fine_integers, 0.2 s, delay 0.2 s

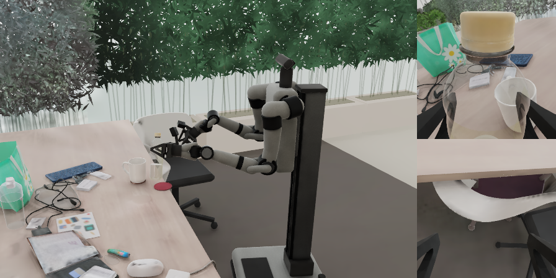R 528 -277 96, 74 -11 -67, 3 -98 19, 89. L 652 50 200, 94 -33 -2, -32 -90 -28, 60. Base. Camera 555 1923 929, -8 -94 -34, -100 8 0
52834,-27707,9560,27241,1627,11899,8909,65181,5010,20035,21098,-6793,21767,6035,0,0,0

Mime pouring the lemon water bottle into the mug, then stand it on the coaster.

52836,-27710,9564,27246,1635,11901,8909,63871,5067,17061,20090,-4200,20127,4776,0,0,0
